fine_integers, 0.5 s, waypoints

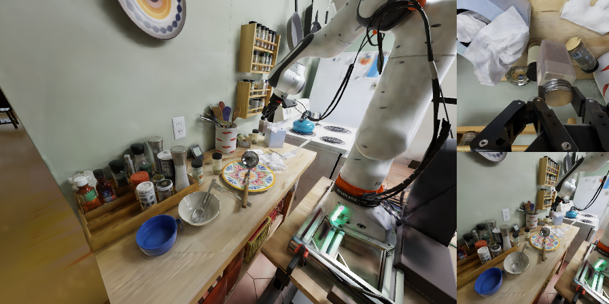R 560 -234 219, 44 1 -90, -2 100 0, 39. Camera 7 633 457, 63 -63 -45, -69 -73 5
56037,-23445,21886,-253,26812,94,3932

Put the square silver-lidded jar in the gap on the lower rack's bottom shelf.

59848,-25223,34216,-3625,21057,450,1
